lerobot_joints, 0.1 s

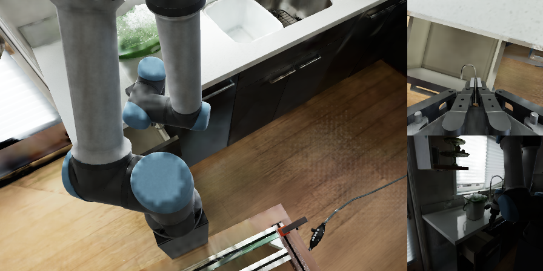R joints -216 -60 150 -181 -80 -59, 360 -44 51, 12 13 -98, 39 -92 -8, 2. Camera -204 0 849, 47 -20 -86, -41 -91 -1
{"j1.pos": -216.4, "j2.pos": -60.1, "j3.pos": 150.0, "j4.pos": -180.8, "j5.pos": -80.0, "j6.pos": -59.0, "grip.pos": 2}

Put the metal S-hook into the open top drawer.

{"j1.pos": -215.8, "j2.pos": -60.3, "j3.pos": 151.2, "j4.pos": -181.9, "j5.pos": -80.0, "j6.pos": -57.9, "grip.pos": 0}
